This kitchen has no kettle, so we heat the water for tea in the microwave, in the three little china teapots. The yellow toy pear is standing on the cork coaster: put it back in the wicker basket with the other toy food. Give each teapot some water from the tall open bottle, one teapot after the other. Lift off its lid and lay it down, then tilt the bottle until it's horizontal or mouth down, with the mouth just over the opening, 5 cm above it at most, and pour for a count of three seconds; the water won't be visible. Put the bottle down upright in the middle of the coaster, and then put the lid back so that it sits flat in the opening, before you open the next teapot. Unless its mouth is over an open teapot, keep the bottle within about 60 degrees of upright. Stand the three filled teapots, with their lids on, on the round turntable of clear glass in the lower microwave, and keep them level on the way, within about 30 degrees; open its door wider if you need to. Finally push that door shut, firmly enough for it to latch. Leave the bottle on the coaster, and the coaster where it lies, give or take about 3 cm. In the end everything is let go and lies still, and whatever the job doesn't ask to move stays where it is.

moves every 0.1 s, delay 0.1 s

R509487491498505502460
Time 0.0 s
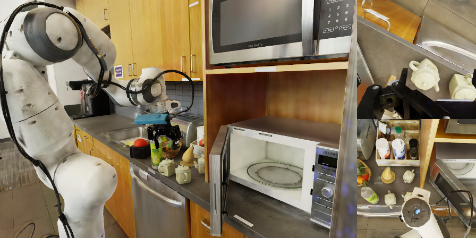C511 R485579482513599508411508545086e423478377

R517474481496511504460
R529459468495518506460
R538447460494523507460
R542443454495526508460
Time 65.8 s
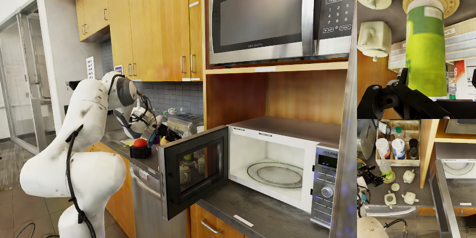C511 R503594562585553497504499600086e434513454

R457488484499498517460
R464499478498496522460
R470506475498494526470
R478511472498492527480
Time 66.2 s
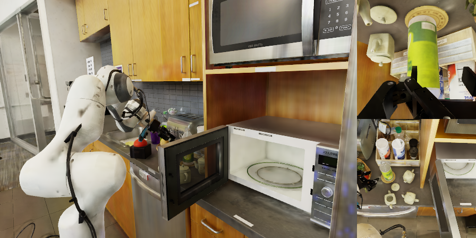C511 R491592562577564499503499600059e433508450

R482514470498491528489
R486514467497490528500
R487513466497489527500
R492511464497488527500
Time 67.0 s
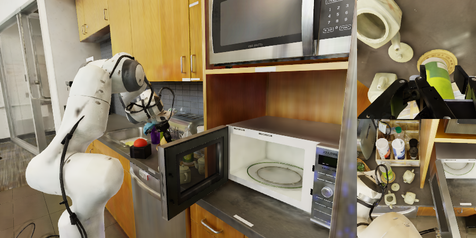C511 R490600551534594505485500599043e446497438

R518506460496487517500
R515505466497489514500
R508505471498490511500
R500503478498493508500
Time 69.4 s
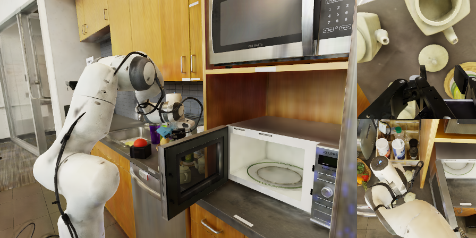C511 R501609536510599504467500594043e456496432

hold
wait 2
R501513500
R502525500
R503532501
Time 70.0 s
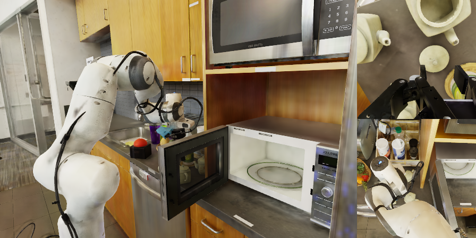C511 R500610536510599504467500594043e456495432

R505536503
R506533504
R507528505
R507519505
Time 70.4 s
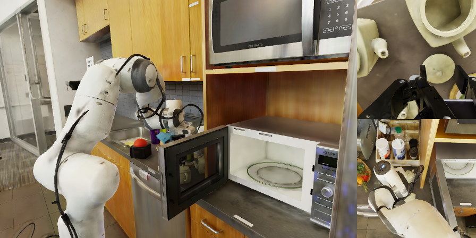C511 R500618535508600504467499594043e457497434

R507512505
R506507505
R506505505
R506504505
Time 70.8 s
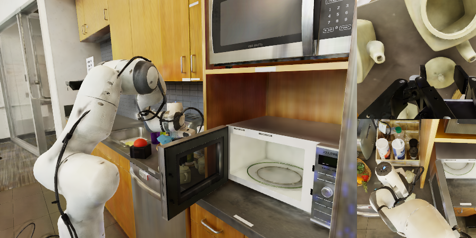C511 R500620535508600504467499594043e458499435

R505503505
R504502505499500498460
R502501504499500499460
R500500502499501499460
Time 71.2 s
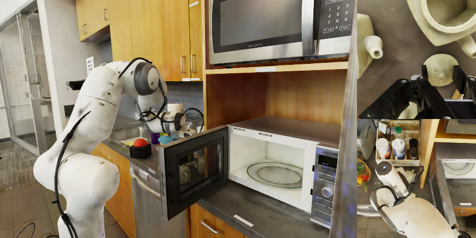C511 R502621536509599504467499594035e458500436

R499500500499501500470
R499499498499501500479
R499499497499501500489
R499499497499501500490
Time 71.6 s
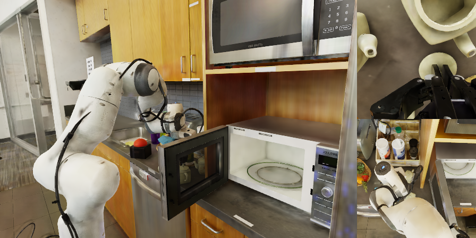C511 R502622537510599504467500594010e458500437

R499499497499501500490
R499499498499500500490
R499499498
R499499498
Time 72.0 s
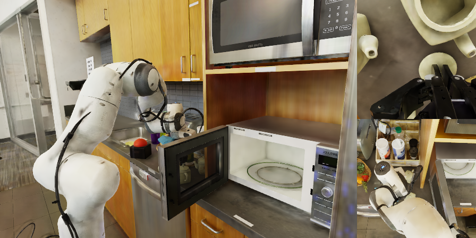C511 R502622536510599503467500595010e458500437

hold
hold
R499484499
R499469499
R499449499
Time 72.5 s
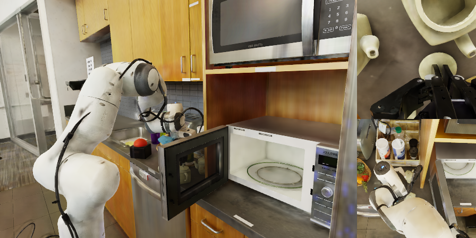C511 R502621536510599502467501595010e458500436

R499433499
R484435492501498501490
R469442486502497502490
R456464481502495502490
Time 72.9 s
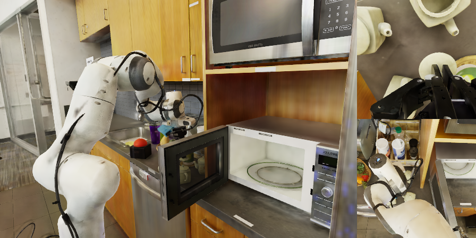C511 R502604536512599502468502595010e455495432

R453483478501495503490
R456496477501496503490
R464502479501497503490
R472502484502498503490
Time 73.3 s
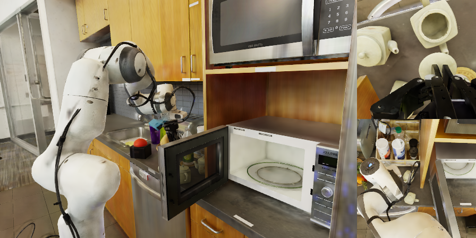C511 R491598532512599502463503593010e450489425

R477501488503499502490
R480499491503499502490
R481499493504499502490
R482498494504499502490
